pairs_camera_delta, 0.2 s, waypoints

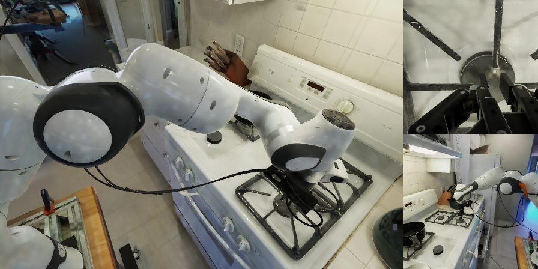R 278 213 651, -1 72 69, -56 -58 59, 21. Camera 634, 0 -72 -70

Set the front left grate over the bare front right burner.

position x=+8 y=+7 z=+12 rotation rx=+0.3 ry=-0.2 rz=-0.6 grip=+40
